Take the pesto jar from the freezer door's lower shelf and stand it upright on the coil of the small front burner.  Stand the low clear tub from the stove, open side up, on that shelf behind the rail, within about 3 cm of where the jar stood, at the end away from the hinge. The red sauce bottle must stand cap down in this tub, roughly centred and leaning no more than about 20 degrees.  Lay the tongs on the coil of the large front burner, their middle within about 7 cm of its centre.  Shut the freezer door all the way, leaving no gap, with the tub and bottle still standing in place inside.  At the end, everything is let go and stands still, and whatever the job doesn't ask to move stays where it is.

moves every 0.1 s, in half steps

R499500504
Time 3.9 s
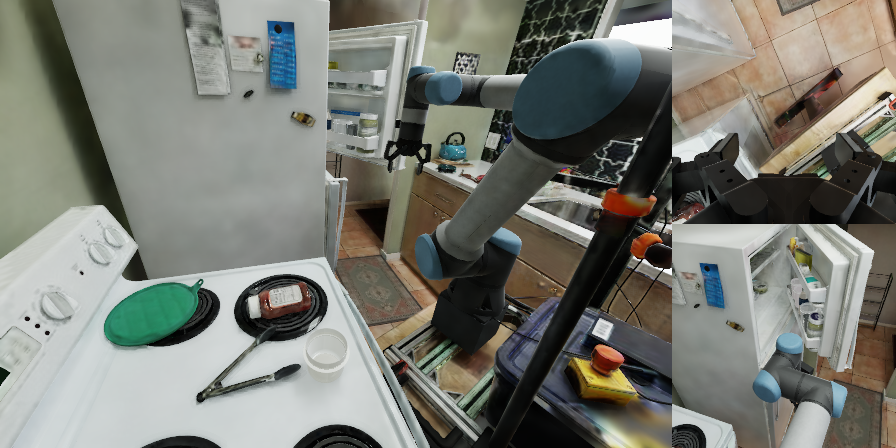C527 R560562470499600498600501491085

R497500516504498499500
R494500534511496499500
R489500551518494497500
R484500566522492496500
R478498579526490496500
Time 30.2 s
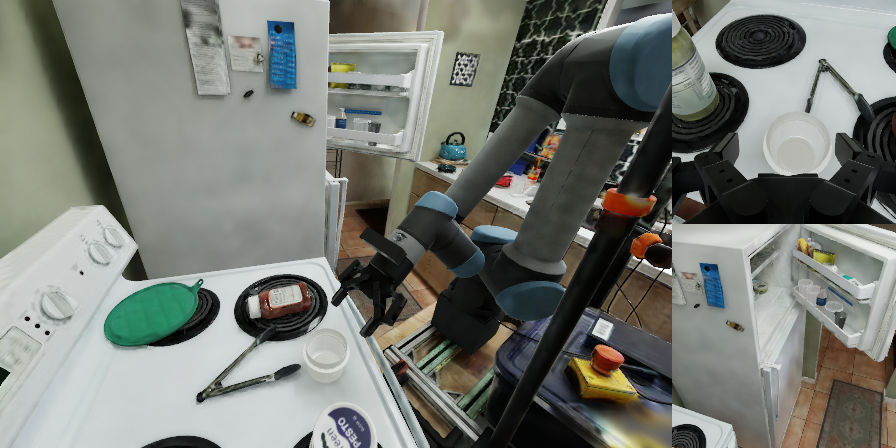C527 R510602345439567457442500582085

R487516488499500504500
R483524482496500505500
R482532478496500507500
R484538472496500507500
R489540469495500509500
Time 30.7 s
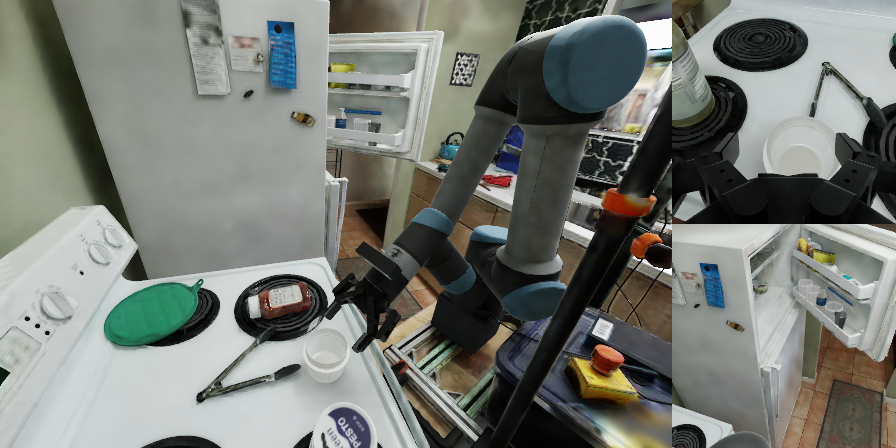C527 R507608341436563456443499582085

R493540469494500506500
R499540470494500506500
R502536473494498505500
R505530478496498505500
R502518486
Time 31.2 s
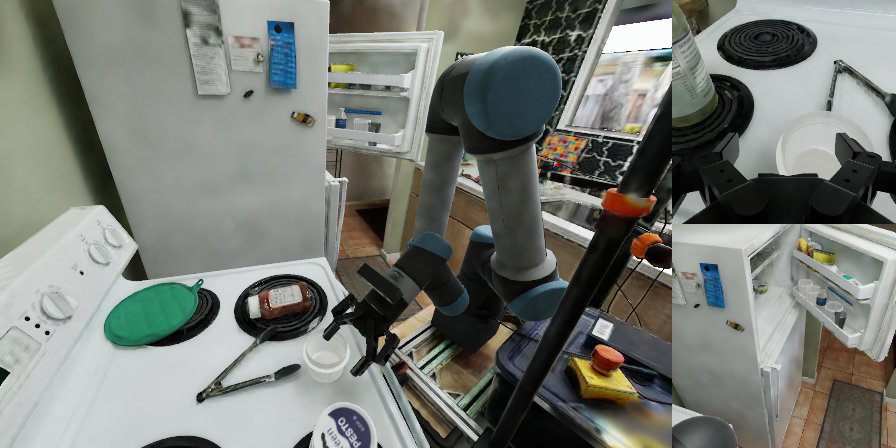C527 R507616336434558453442500582085

R501508490
R499502496
hold
hold
hold
R501500498499500502460
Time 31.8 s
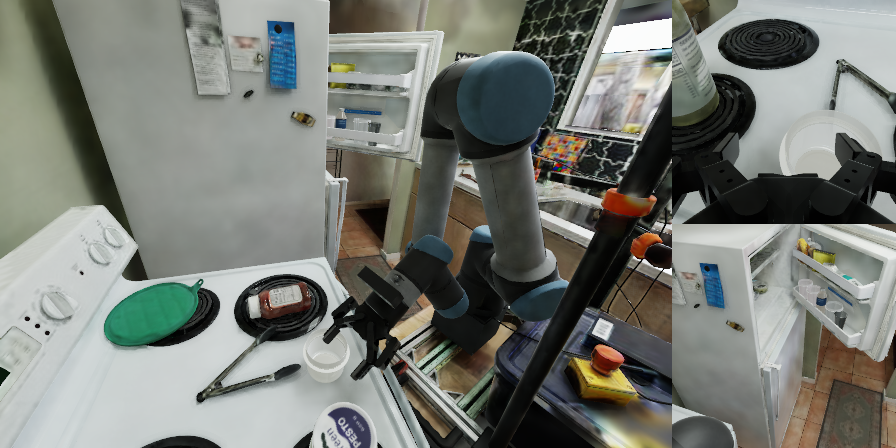C527 R507617335433558453442500582084

R501500498499500502460
R500500500500500500460
R500500500500500500460
R500498500500500500460
R500498500500500500460
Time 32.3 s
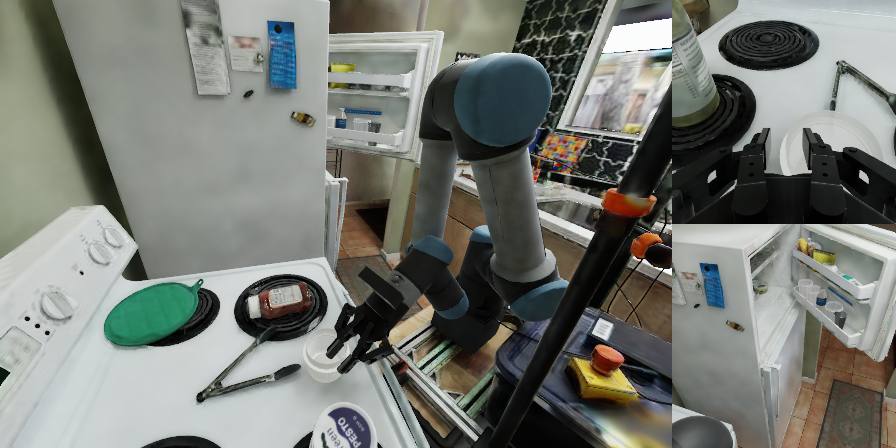C527 R507617335433557453442500582022

R500498500500500500470
R500500500500500500485
hold
R500500500
hold
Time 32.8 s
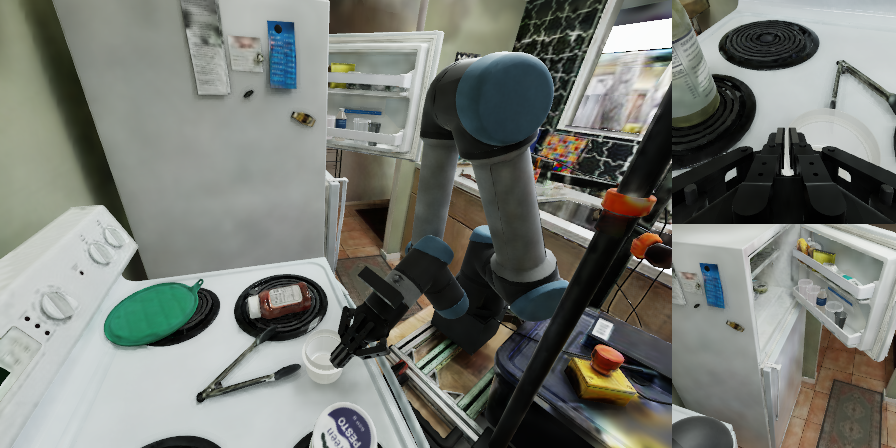C527 R507617335433557453442500582004

hold
R499468502
R498438506500502500496
R485414535499512502496
R471420566499522502496
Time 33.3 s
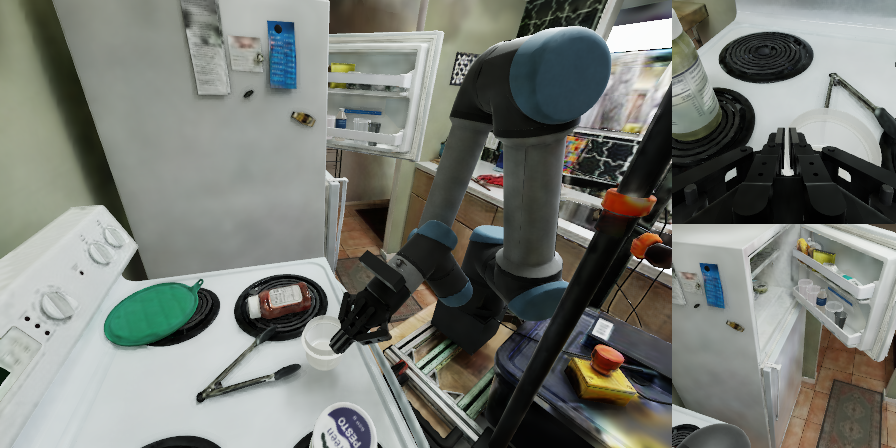C527 R505606338431557455445500584004

R460424595499530502496
R458426602499532502496
R457428606501532502496
R457428606501532502496
R457428606501532502496
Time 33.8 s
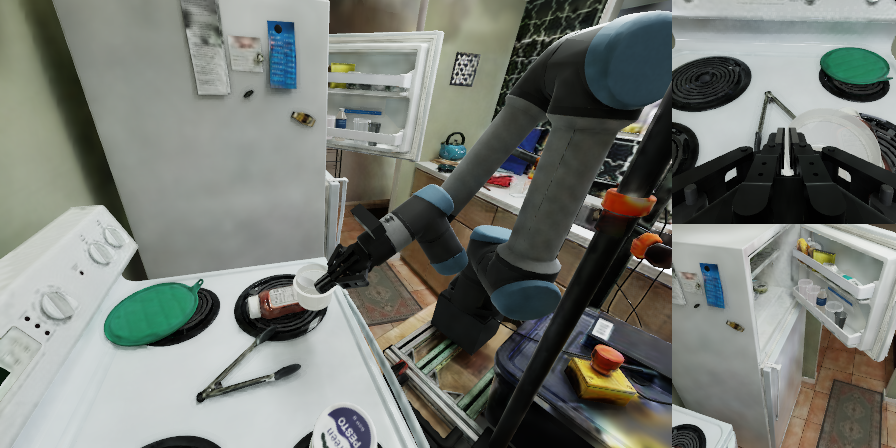C527 R496590360422557473467499594004

R457426606499534504496
R457426606499534504496
R461426607499534502496
R466426609501534502496
R470424610501536502496
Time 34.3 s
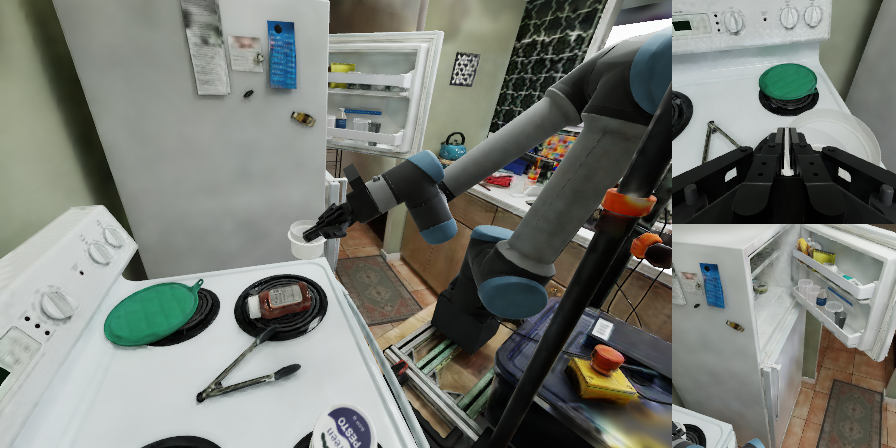C527 R488574384417555495492498600004

R479424611501536504496
R483422610499536502496
R492422613499536502496
R497420612499538502496
R507422613501538504496
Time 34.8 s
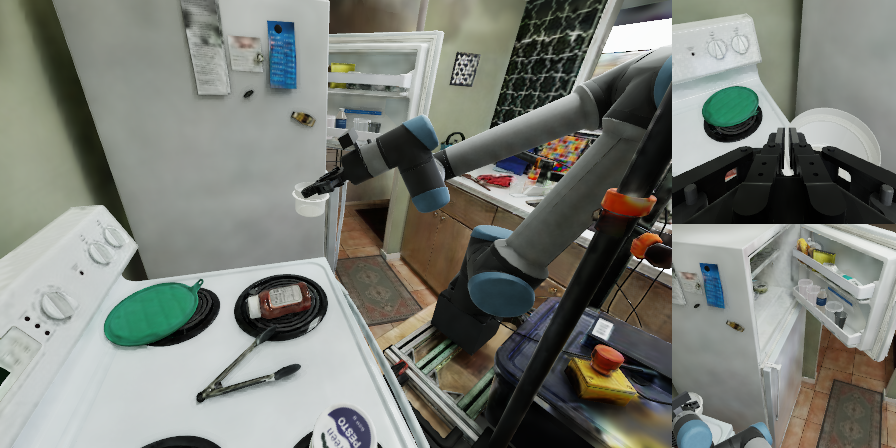C527 R485557409418554518521499598004

R514422611501538504496
R525422610501538504496
R530422607501540502496
R539422606501540502496
R545424604499538502496
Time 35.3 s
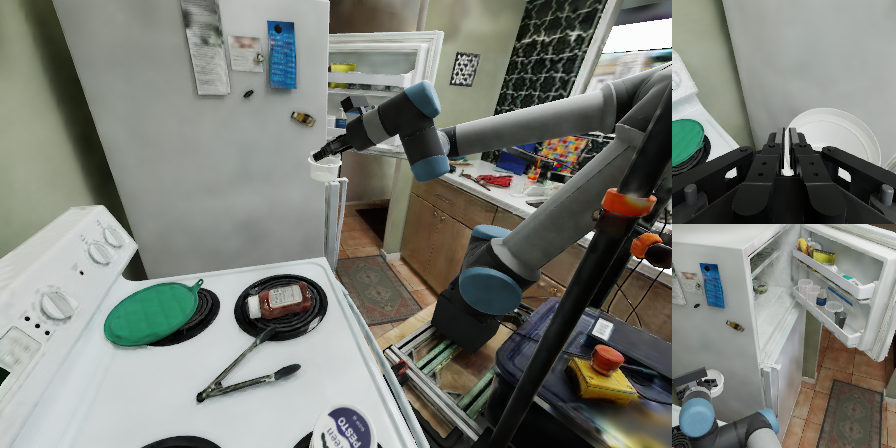C527 R491540432426552542549498587004

R552426604499538504496
R552426604501538504496
R552426602501538504496
R554426602501538502496
R554426602499538502496
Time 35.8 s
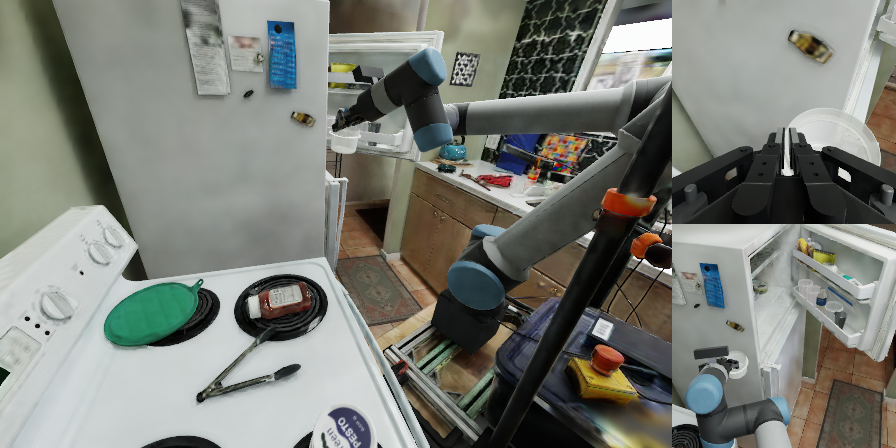C527 R503524455440550562572500570004

R554426602501538502496
R534452565501524502496
R516478530499510502496
hold
hold
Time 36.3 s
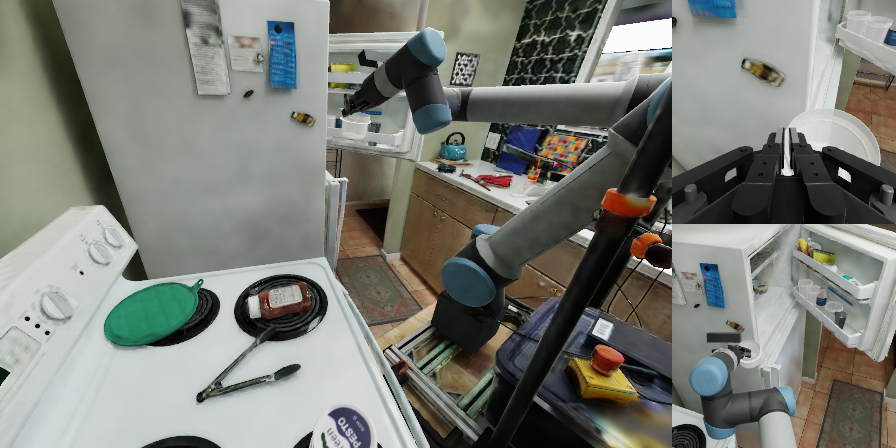C527 R509517465448550569580501560005

hold
hold
R500498515502502501495
R499498552502504501495
R501496607501508502495
R511496667501512502495
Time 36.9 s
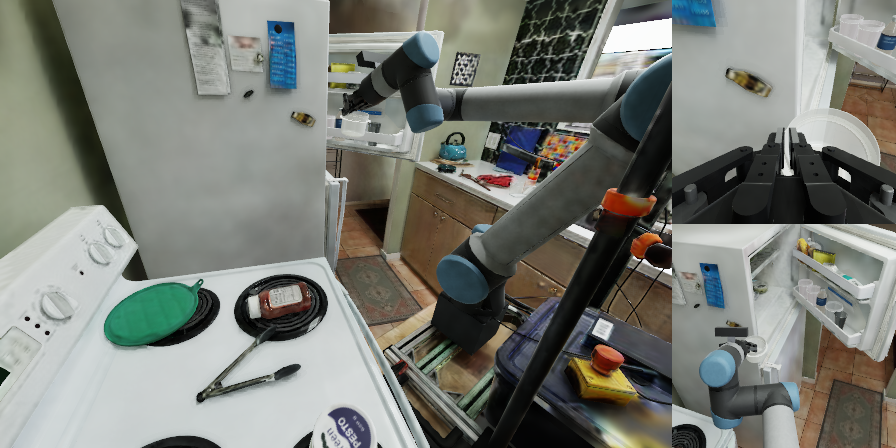C527 R509516477450549571582501557005

R530498714503516503495
R561500749505518504495
R597504769505520504495
R635508770507520504495
R665514754510518503495
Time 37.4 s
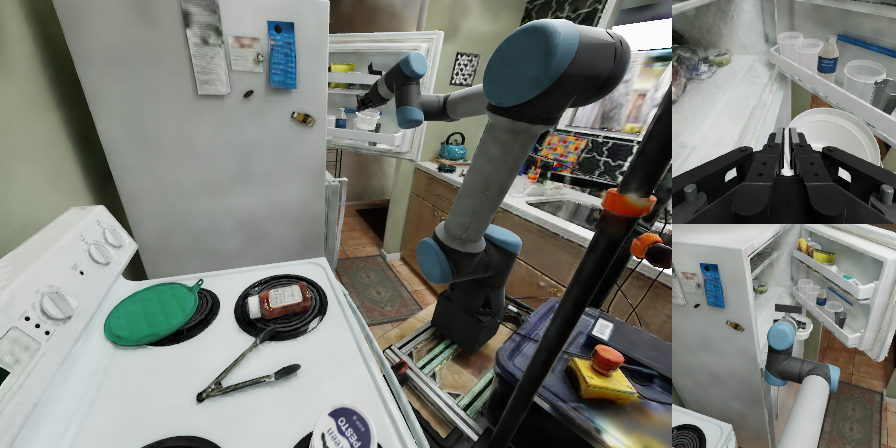C527 R528517533459544580590502544005

R680518723510516501495
R678518683508514500495
R651518634506512500495
R602512582506508500495
R546506535
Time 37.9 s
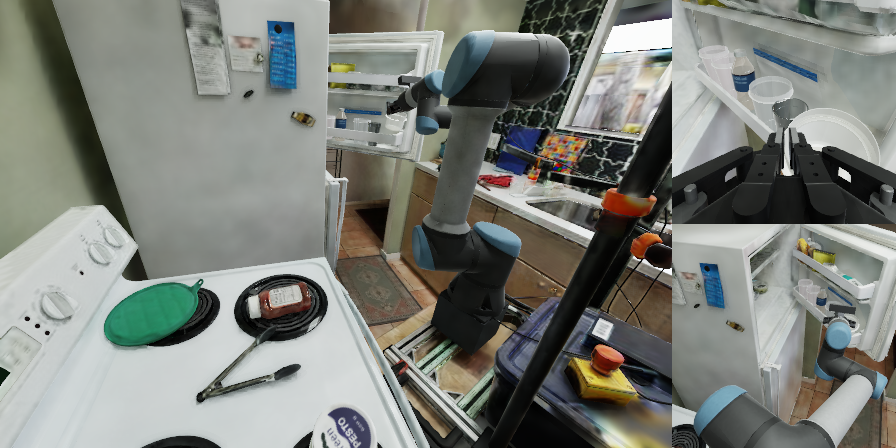C527 R560521566467539586593500536005

R512500510
hold
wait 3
R498500512502498501495
R497500524503498503495
R498502533505496504495
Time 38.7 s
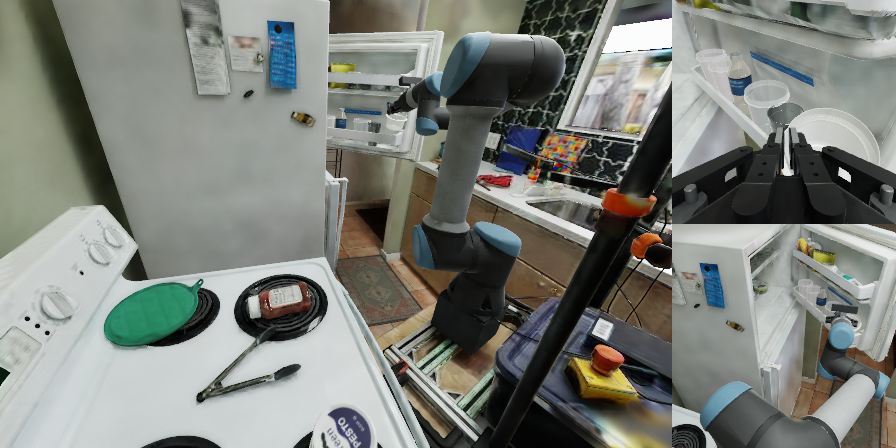C527 R561520569466538586593500537005

R498502533507496504495
R498504533507496504495
R498502533505496504495
R500504534505496504495
R500502534505496504495
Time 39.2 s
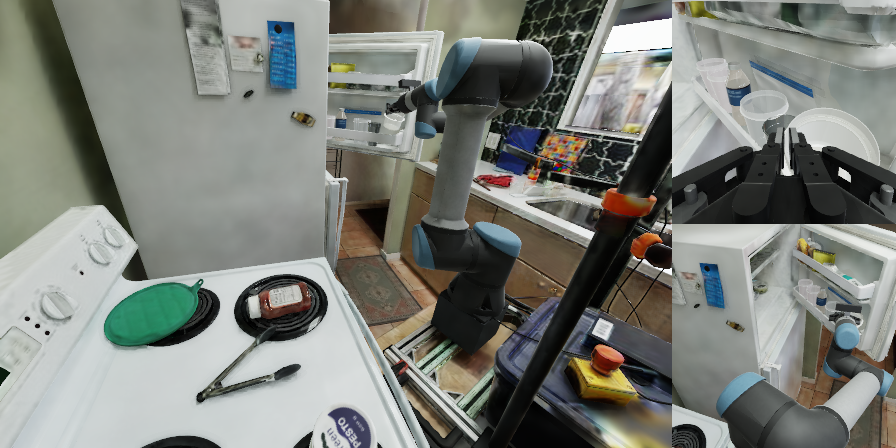C527 R560521577462533587592501540005

R500506534505498504495
R501506532505498506495
R501508530505498506495
R501508530505496506495
R502510528503496503495
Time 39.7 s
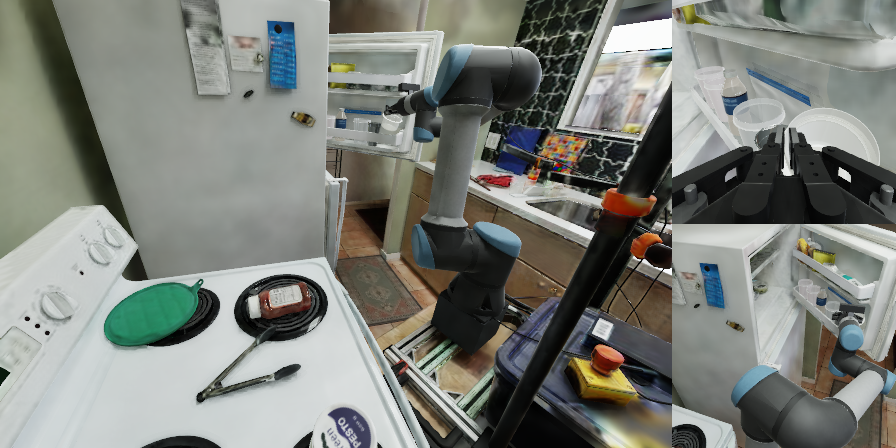C527 R560522584459528587591502542005

R502512528503496503495
R502514521503498503495
R502518520503496505495
R504522514
R504524514501496504495
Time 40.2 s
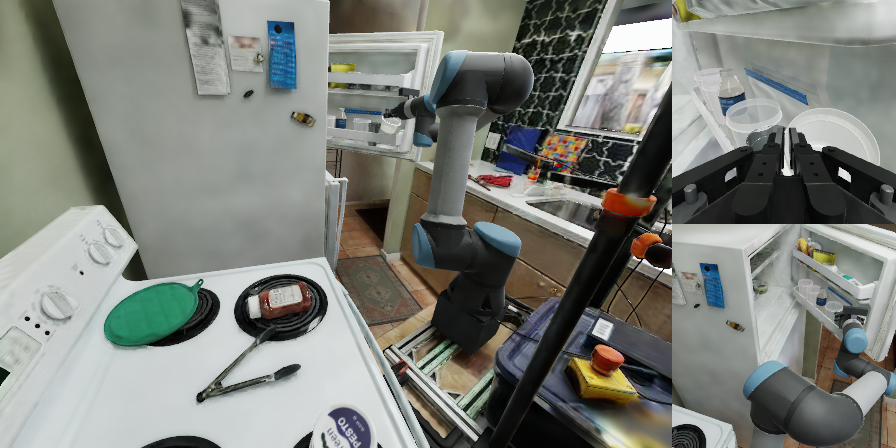C527 R560526588456525586589504545005

R502524507
R501526504499496502495
R501528502
R501528502498498501495
R501530502496500501495
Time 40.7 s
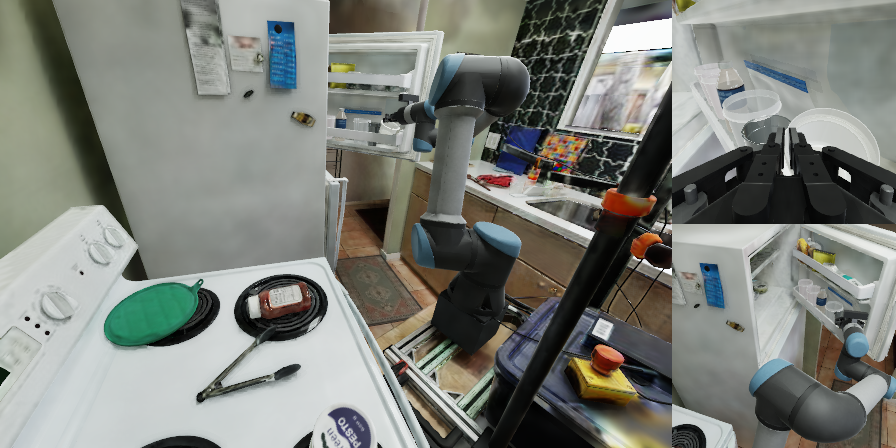C527 R560531589454525585588505546005

R502528501
R502522501
R500520500496498499495
R500520500
R500522500494500498495
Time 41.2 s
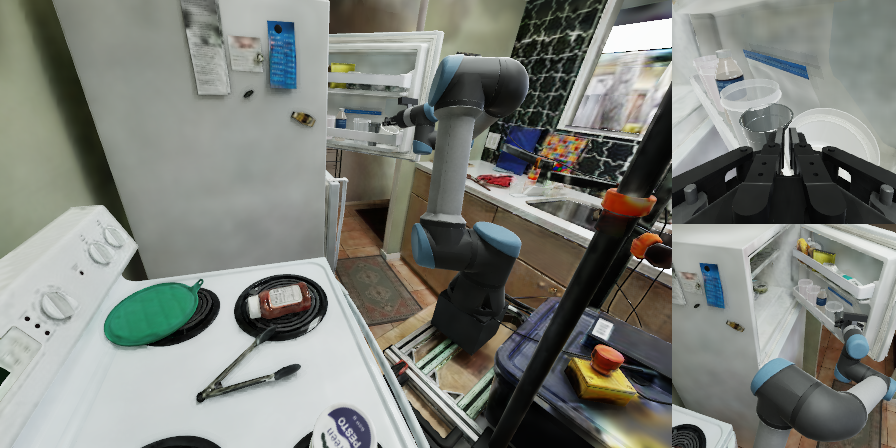C527 R560535589453527584588506547005

R499520502495500496495
R499518502495500496495
R498516501495498494495
R498514499495500496495
R496514499493500496495
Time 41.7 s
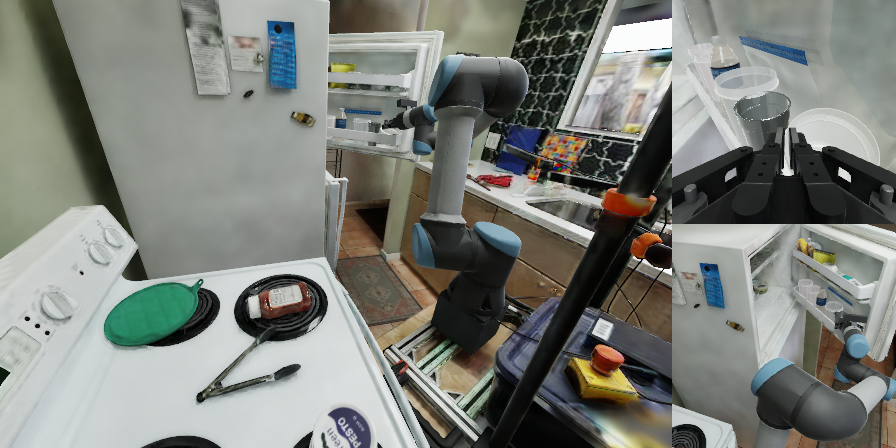C527 R561539590454532583588505547005

R496510499495500496495
R496510501495500494495
R496508501495500494495
R494506498495500496495
R494504498495498496495
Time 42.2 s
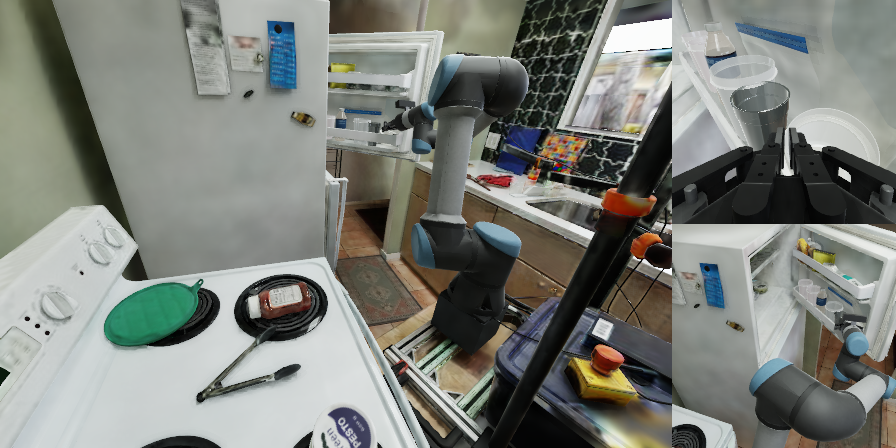C527 R560541590456537582589504546005

R496502499
R496502499495500496495
R496502499495500496495
R496502499493500496495
R496502501494500494495
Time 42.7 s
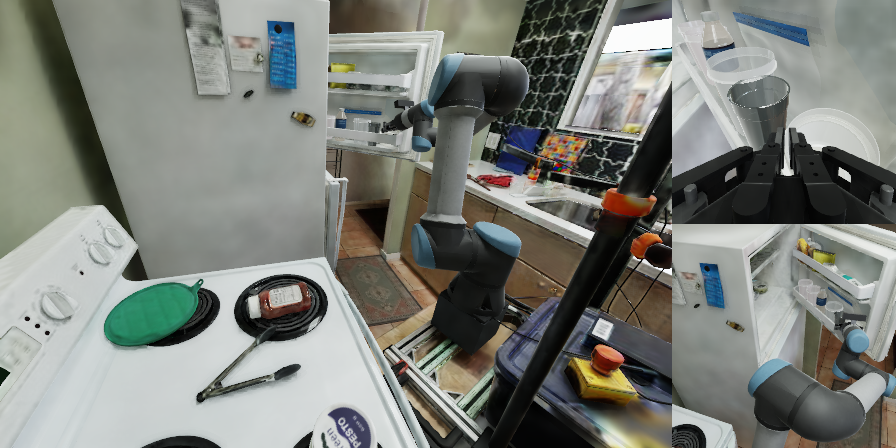C527 R560542590457542580589503546005

R494502498494500494495
R494502500494500494495
R496500499495500496495
R496500501493500496495
R496500499495500496495
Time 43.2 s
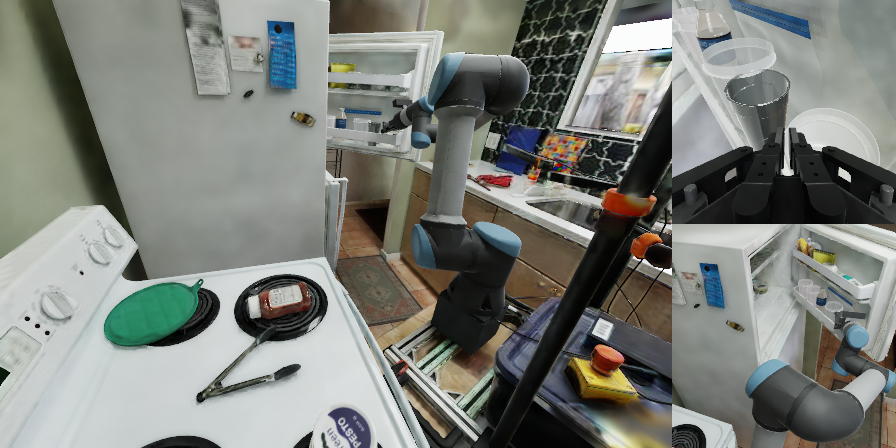C527 R560543591459547578589503546005

R496500499
R497498497
R497498497
R497498497
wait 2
R498500499499500498514
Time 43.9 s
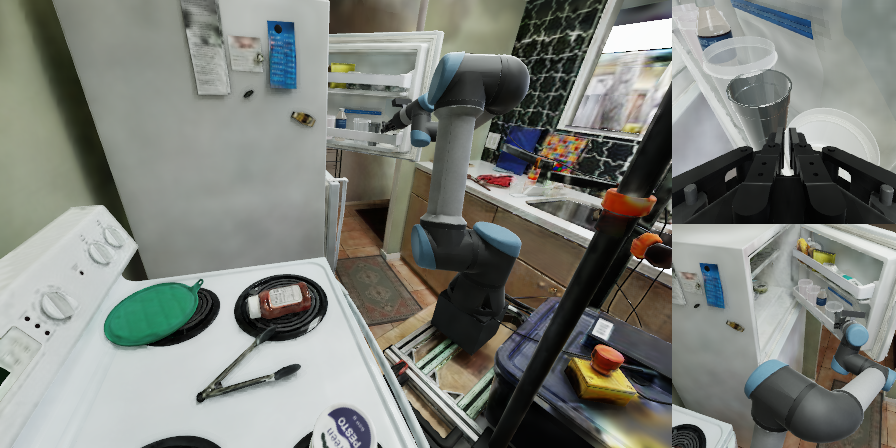C527 R560543591459548577589502546005

R498500499498500499510
R500500500500500500510
hold
R502488499504500501500
R504476499506500502500
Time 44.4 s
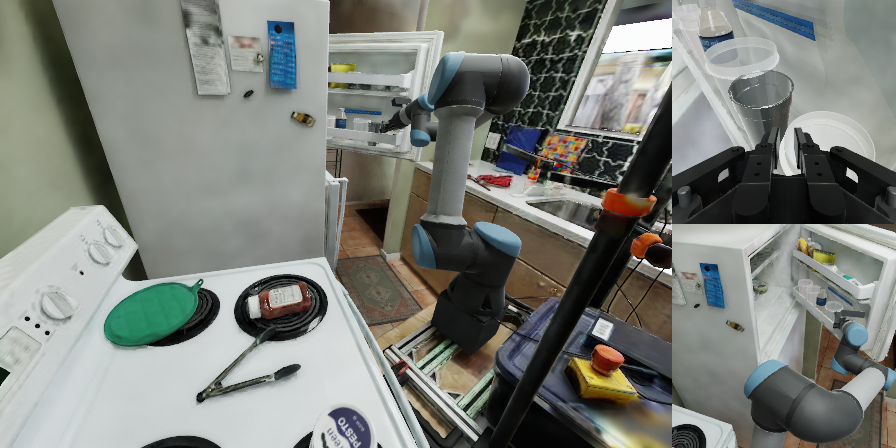C527 R559542590459548578589502546015

R509464492509502505500
R512462487511502505500
R516460474511504505500
R519460466511504504500
R521460452510506501500
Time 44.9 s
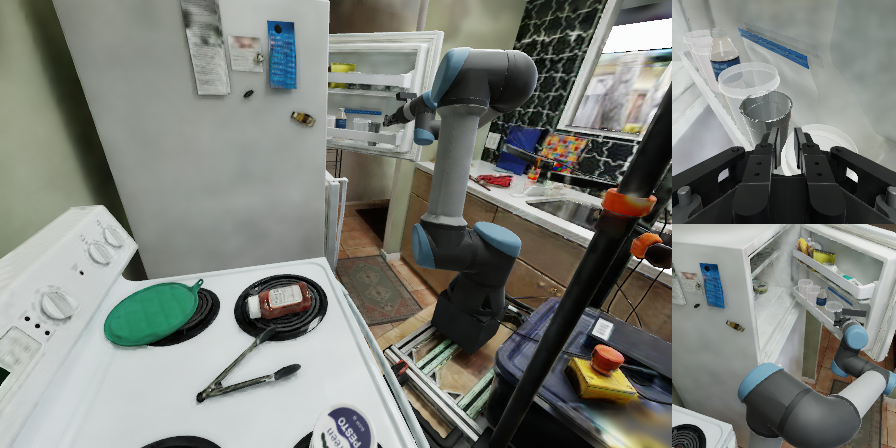C527 R562534585459540582590501544015

R521460444508506500500
R523456434504508499500
R524454430502510501500
R523450425500512500500
R521452425500512500500
